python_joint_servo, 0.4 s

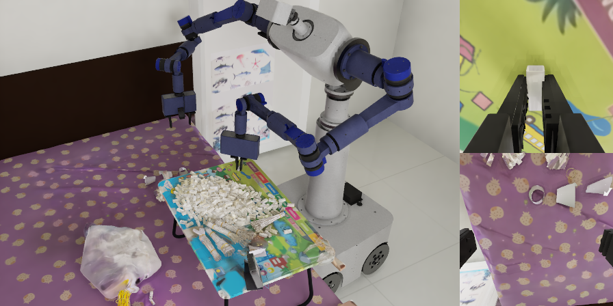R joints -17 30 50 -115 62 93 -34, 372 -443 285, 1 0 -100, 97 -26 1, 82. L joints -23 98 3 -86 -67 88 47, 350 -3 293, 1 -1 -100, -63 78 -1, 8. Camera 1279 1296 1452, -46 -68 -56, -83 56 0
right.servo_j([-0.293, 0.529, 0.880, -2.001, 1.085, 1.625, -0.596])
right.gripper.move(0.082)
left.servo_j([-0.405, 1.705, 0.056, -1.494, -1.168, 1.532, 0.817])
left.gripper.move(0.008)

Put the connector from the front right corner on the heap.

right.servo_j([-0.298, 0.530, 0.876, -1.998, 1.081, 1.623, -0.596])
left.servo_j([-0.427, 1.704, 0.030, -1.511, -1.187, 1.562, 0.808])
left.gripper.move(0.000)
